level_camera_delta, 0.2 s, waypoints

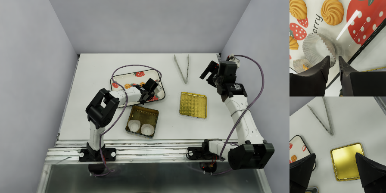R 353 692 519, 17 55 81, 87 30 -39, 83. L -26 917 518, 3 86 50, 60 39 -70, 15. Camera 952, 0 86 50, 100 0 0

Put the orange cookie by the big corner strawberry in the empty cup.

R500500500500500500500 L511439504501499490501
